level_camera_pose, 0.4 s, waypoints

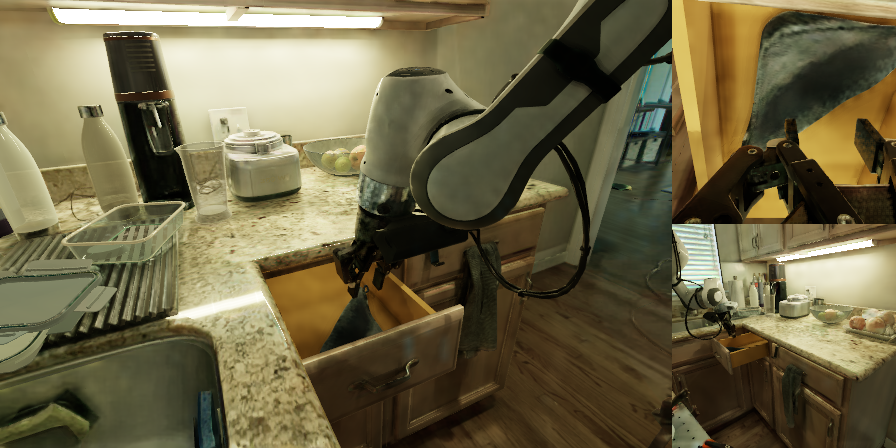R 39 330 483, -15 97 18, -88 -5 -48, 46. Camera 312, -1 40 92, 100 4 0
R510582371485597518412495452046

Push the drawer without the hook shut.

R517578353491597521409501458021
